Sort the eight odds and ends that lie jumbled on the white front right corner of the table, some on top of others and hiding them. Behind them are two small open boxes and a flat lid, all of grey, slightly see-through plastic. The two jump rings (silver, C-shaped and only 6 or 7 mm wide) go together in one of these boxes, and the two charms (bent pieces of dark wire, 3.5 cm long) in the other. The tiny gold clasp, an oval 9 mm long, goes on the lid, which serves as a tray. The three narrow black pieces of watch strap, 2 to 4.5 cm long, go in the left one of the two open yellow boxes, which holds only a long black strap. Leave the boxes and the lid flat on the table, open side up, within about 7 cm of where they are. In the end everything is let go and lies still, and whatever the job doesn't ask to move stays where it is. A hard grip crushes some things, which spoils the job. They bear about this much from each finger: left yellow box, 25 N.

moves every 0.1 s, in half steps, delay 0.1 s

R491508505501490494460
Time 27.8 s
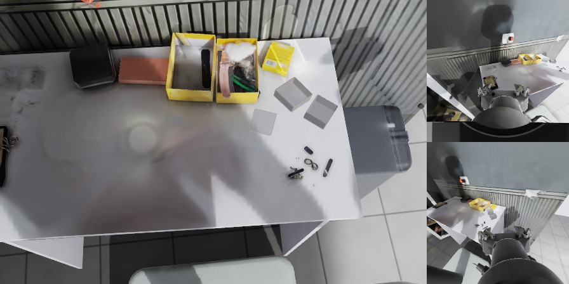C569 R607681308460558571587499550090e618646165 L388681289525558577595498470090e400650151

R484516507500478488460
R483520507498478487460e534454526
R484520509498478487460e536450529
R483524507497476485470
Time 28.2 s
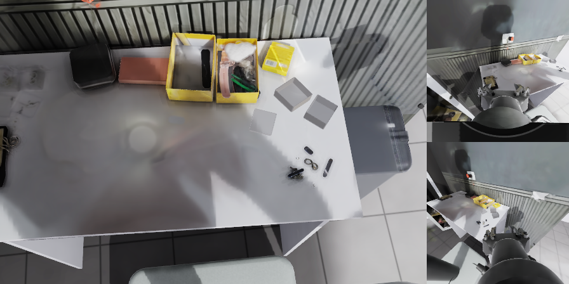C569 R604683310456561566579492561042e622642169 L388681289525558577595498470090e400650151

R484520507498478487483
R482516509500478488495
R482520511500476486500
R480518509498478487500
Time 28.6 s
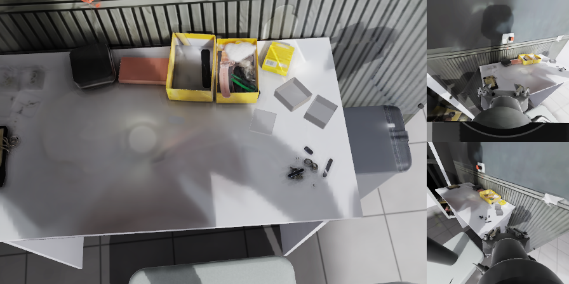C569 R601687311452566558567484572020e628638175 L388681289525558577595498470090e400650151

R480520509498476487500
R480518511500474486500
R482518509500478488500
R482518509498478487500
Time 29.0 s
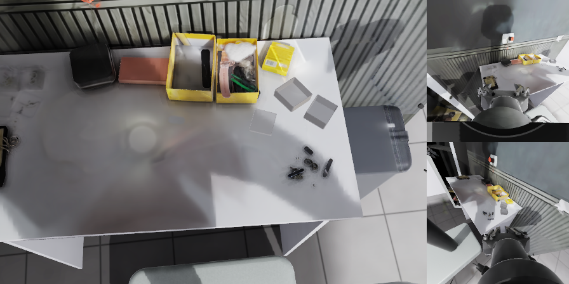C569 R597691313450570550552479583020e633636183 L388681289525558577595498470090e400650151

R482520509498476486500
R482516511500478488500
R480516509500478488500
R480518511500474486500
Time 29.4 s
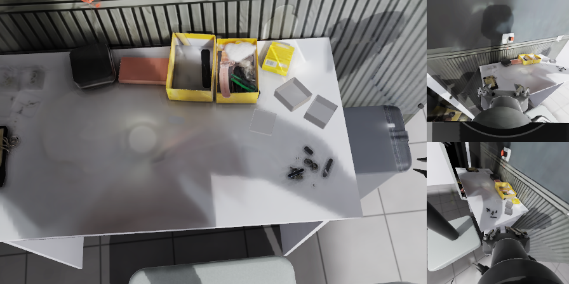C569 R593694315449575542537475590020e638634191 L388681289525558577595498470090e400650151

R480516511500476488500
R482516511498478487500
R480518509498476486500
R480516509500476488500
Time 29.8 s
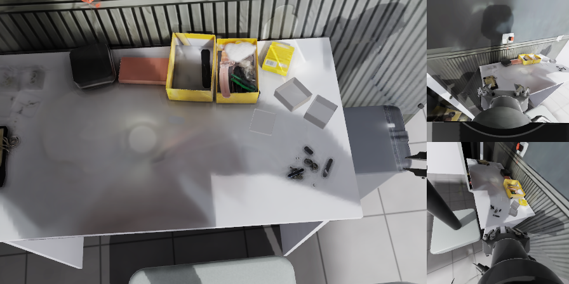C569 R590698317450580534519472594020e641633200 L388681289525558577595498470090e400650151

R480518509500476488500
R482520511500476486500
R480516511500478488500
R480516509500478488500
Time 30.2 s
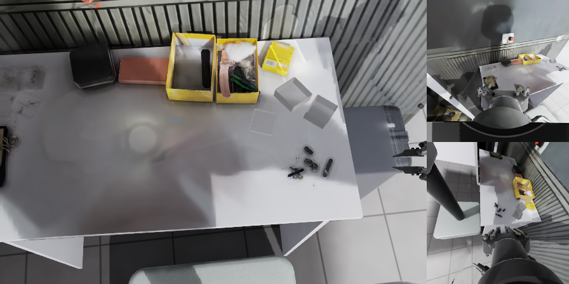C569 R586701318453584526500471596020e644632210 L388681289525558577595498470090e400650151

R480518511500476486500
R480516509500476488500
R480516509498476487500
R480518511498476486500
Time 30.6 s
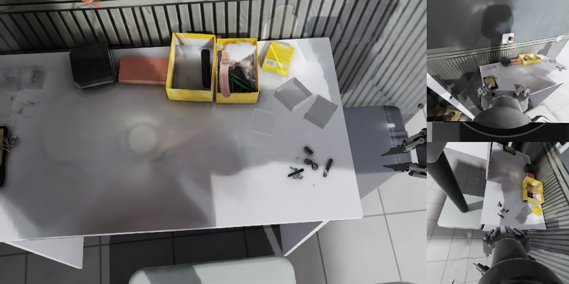C569 R583705320458589519482471594020e645632219 L388681289525558577595498470090e400650151

R478516510500478488500
R478518510500476488500
R480520511500474486500
R480518509500478488500
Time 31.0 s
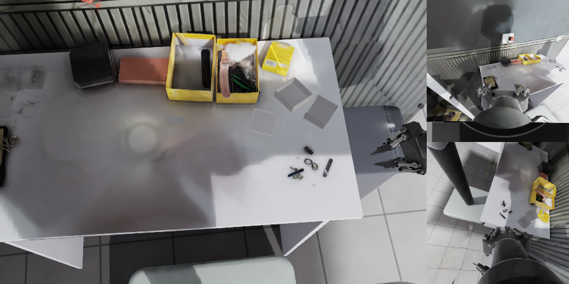C569 R579708322464592512464474590020e646632230 L388681289525558577595498470090e400650151

R480516509500478488500
R480520509498476486500
R479518506498476487500
R479518506500476488500
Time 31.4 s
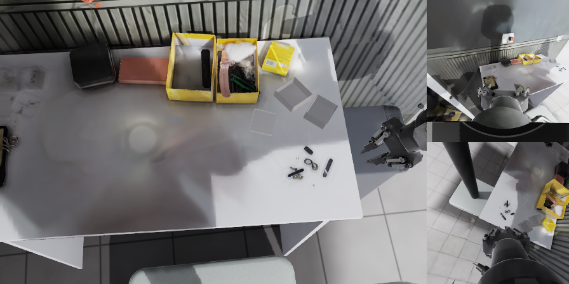C569 R576712324471596507448478582020e645632240 L388681289525558577595498470090e400650151

R480520509500476486500
R479520506498478487500
R479518506498478487500
R483516507500480488500
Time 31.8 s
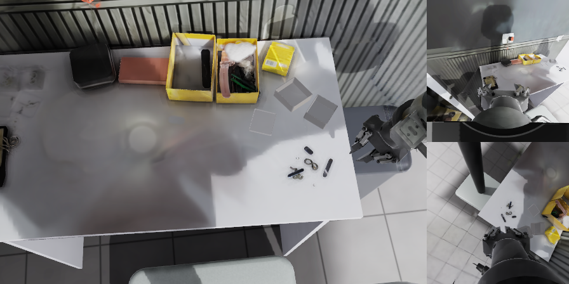C569 R572715326479598503433483573020e643632250 L388681289525558577595498470090e400650151

R483516505500482490500
R487514504499484492500
R487514504499486492500
R489512504499486492500
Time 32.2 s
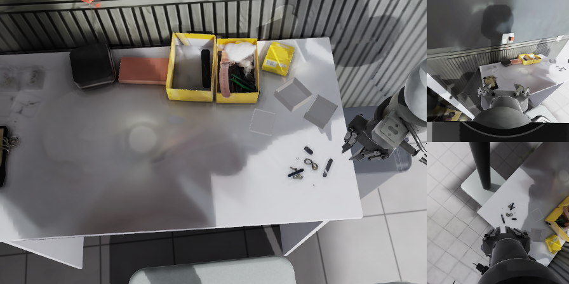C569 R570717327486599502424488564020e640633257 L388681289525558577595498470090e400650151

R489512502499486494500
R491510503499490494500
R494510501499490494500
R493510503499490494500e490484523
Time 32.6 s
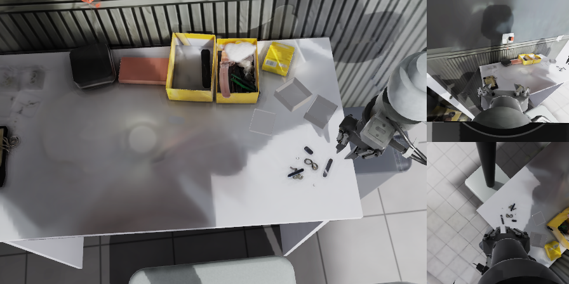C569 R568719328490600501419492557020e638633262 L388681289525558577595498470090e400650151

R496508501499492496500e490480521
R495502505501494496500
R493502507501494496500
R493506505501492494500
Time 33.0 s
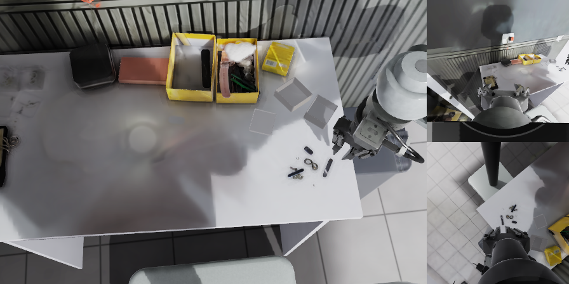C569 R567721328494600500415495553020e637630266 L388681289525558577595498470090e400650151

R495506505501492494500
R493506503499490496500e488480520
R493506503499490496500e488476522
R495502507501492494500
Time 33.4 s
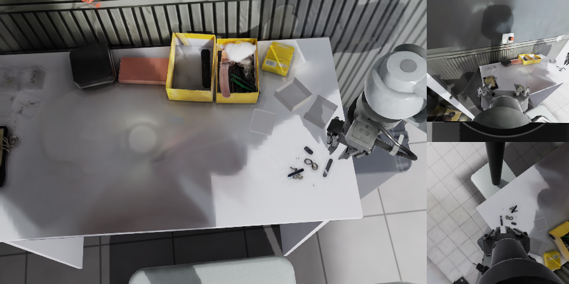C569 R565722329497600499412498548020e635629269 L388681289525558577595498470090e400650151

R495504507501492494500
R495504503501494496500
hold
Re497486504
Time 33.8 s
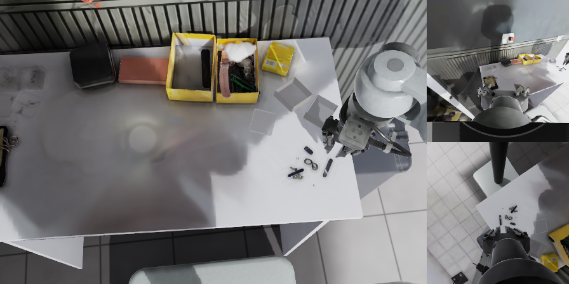C569 R564723330500600500410500544020e633627272 L388681289525558577595498470090e400650151

Re498486502
hold
hold
hold
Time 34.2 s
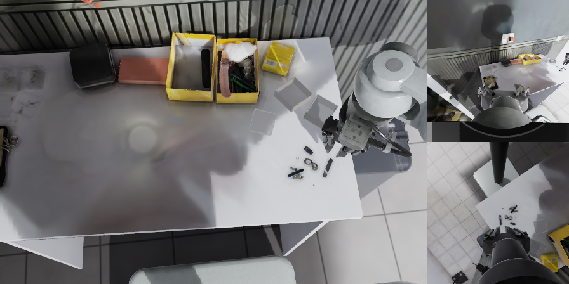C569 R564723330500600500410500544020e633626273 L388681289525558577595498470090e400650151

hold
hold
hold
hold
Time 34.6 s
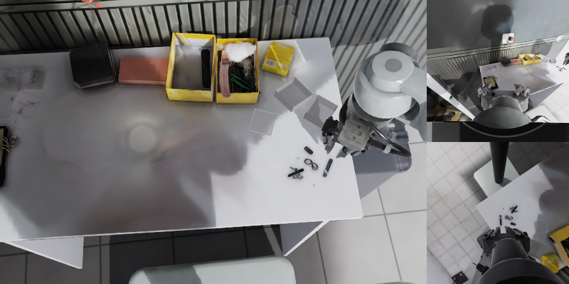C569 R564723330500600500410500544020e633625273 L388681289525558577595498470090e400650151

hold
R499504494
R498506487
R498508486
R500510486
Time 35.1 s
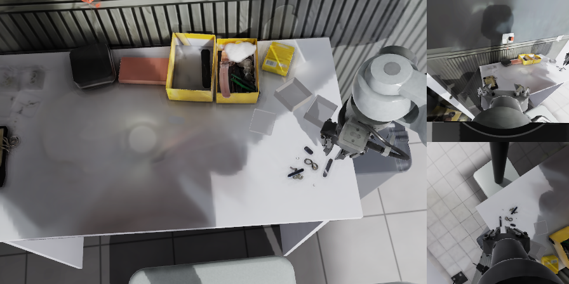C569 R564723328500600500410500544020e633625273 L388681289525558577595498470090e400650151

R500510486e500482498
R500508486e498478498
R501502492
R501504496
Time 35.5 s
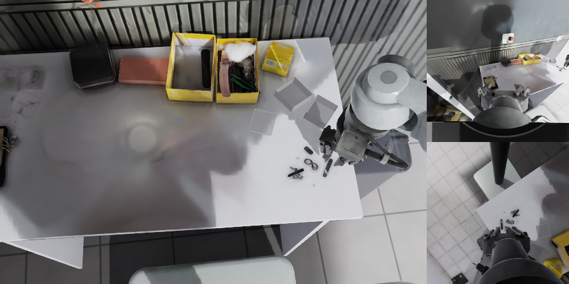C569 R563725326500600500410500544020e633623272 L388681289525558577595498470090e400650151

R501508496
R501508496
R501510494e497486504
R501512494e495482503
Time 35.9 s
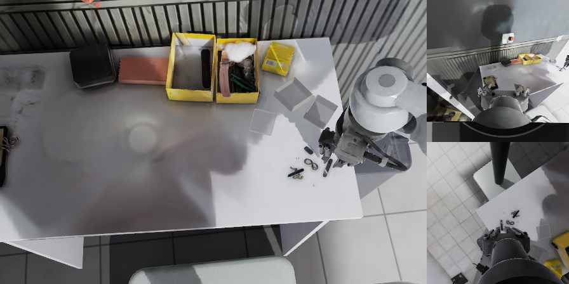C569 R563726325500600500410500544020e633623272 L388681289525558577595498470090e400650151

R503508496
R500506498
R502508500
R502510500
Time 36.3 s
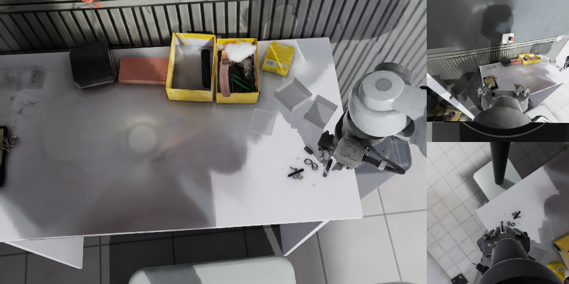C569 R563728324500600500410500544020e632621273 L388681289525558577595498470090e400650151

R502512498
R502508498e495486505
R502506498e495486505
hold
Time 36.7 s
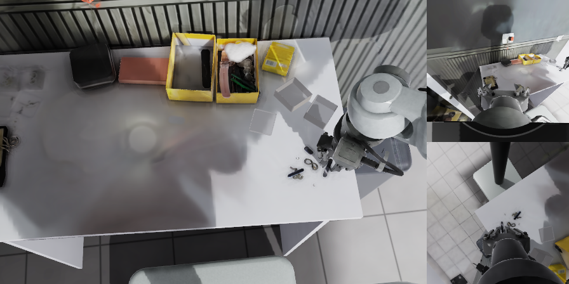C569 R563729324500600500410500544020e632620273 L388681289525558577595498470090e400650151

hold
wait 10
R504504501500500500494
R504504501500500500494
R504504501500500500490
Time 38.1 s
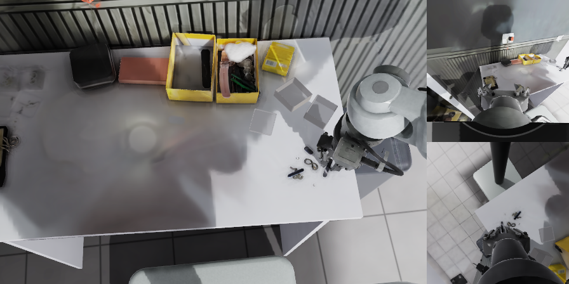C569 R563729324500600500410500543017e632619273 L388681289525558577595498470090e400650151

R504504501500500500491
R502496498500500500493
R502488498498500500495
R500478500500500500495
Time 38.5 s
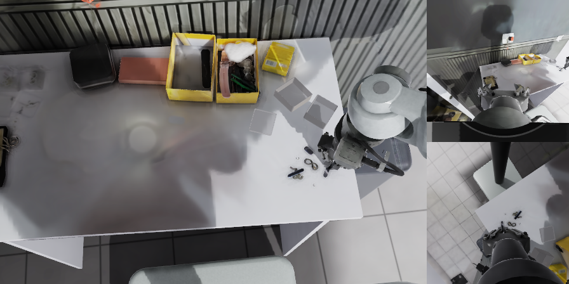C569 R563729324500600500410500544007e632619273 L388681289525558577595498470090e400650151

R499470504502500500495
R498480502500500500504e498482498
R499492504e498484502
R502496502
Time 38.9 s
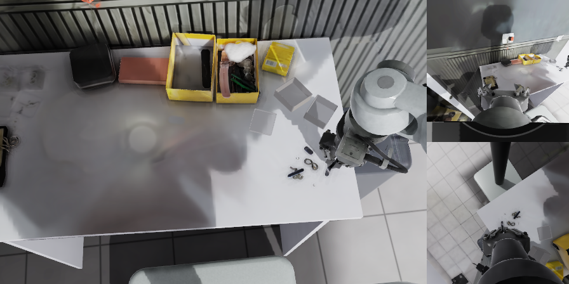C569 R563726324500600499410500544007e632618273 L388681289525558577595498470090e400650151

hold
hold
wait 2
R491496506502498500500
R480492513
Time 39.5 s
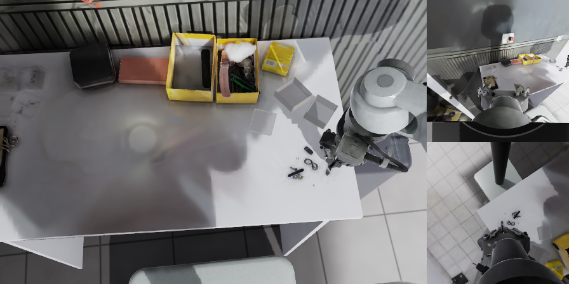C569 R563725324500600500410500543007e631617273 L388681289525558577595498470090e400650151

R475490518504498503500
R474490520
R476492518e480480523
R475492518502498500500e477476526
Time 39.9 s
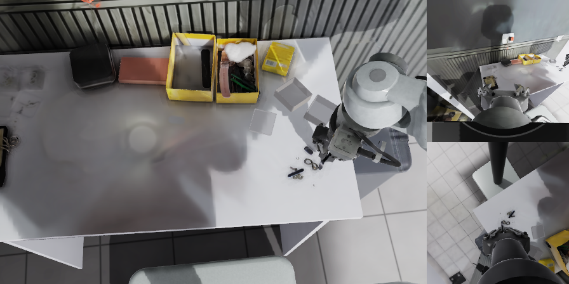C569 R559724327499600501410499543007e629615276 L388681289525558577595498470090e400650151

R487494514
R485494514502498498500
R479494515504498501500
R475492518
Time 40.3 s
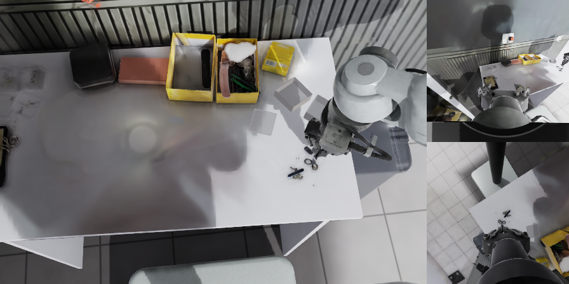C569 R555722330499600502409498541007e626612280 L388681289525558577595498470090e400650151

R475492518
R475492518502498500500
R475492518504498501500
R475492516504498501500e479482517
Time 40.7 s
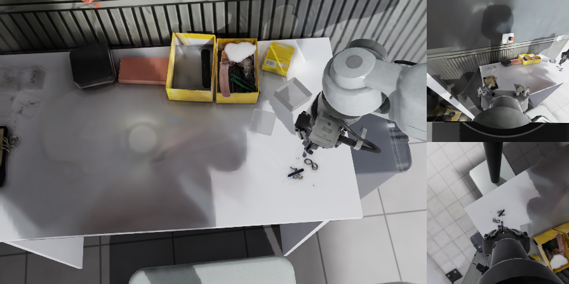C569 R550720333499600504408497540007e623611283 L388681289525558577595498470090e400650151

R480494513e481482515
R483492515502498500500
R478492519504498501500
R474490520
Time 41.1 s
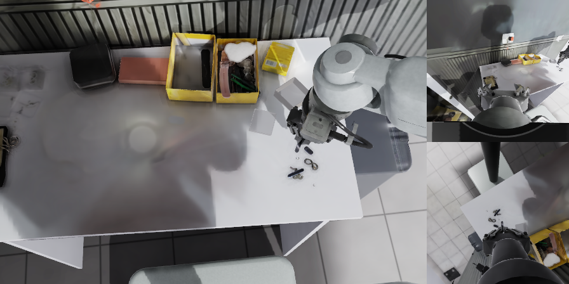C569 R546719335498600506408496539007e620608286 L388681289525558577595498470090e400650151

R473490518504498501500
R475492518
R475494516502498500500
R475494518502498500500
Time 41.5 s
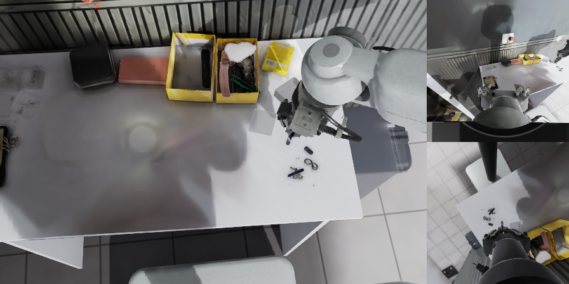C569 R541717339498600508407495538007e616607288 L388681289525558577595498470090e400650151

R478494512
R477494514504498503500
R477494516
R475492516502498500500
